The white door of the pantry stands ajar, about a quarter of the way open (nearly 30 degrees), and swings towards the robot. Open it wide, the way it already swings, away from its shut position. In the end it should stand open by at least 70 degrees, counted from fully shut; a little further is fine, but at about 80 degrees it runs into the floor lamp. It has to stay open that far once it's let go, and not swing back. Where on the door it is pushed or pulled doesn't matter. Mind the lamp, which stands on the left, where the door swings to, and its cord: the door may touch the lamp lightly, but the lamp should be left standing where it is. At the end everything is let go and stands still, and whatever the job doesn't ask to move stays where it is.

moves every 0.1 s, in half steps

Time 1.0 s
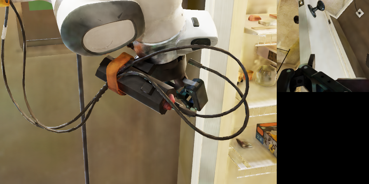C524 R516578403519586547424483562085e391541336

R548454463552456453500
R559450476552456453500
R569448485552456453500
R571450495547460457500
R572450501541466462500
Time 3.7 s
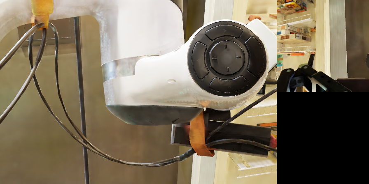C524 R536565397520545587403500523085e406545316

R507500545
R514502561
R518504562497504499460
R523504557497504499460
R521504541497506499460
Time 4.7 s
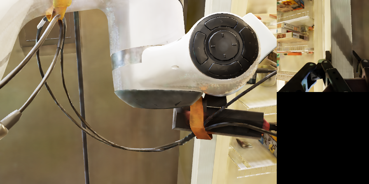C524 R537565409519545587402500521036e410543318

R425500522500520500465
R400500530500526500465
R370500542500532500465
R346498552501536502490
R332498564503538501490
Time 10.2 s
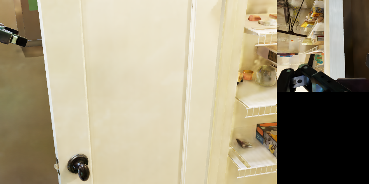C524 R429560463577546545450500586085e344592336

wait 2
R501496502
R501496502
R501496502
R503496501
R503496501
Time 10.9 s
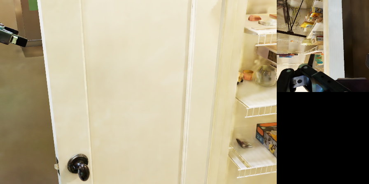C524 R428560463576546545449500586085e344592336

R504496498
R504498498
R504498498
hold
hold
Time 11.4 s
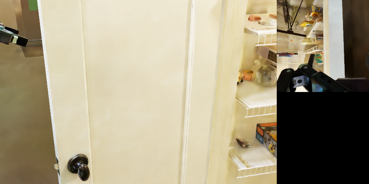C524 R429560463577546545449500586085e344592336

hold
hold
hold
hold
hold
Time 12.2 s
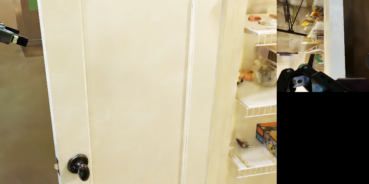C524 R429560463577545545449500586085e343593337

done
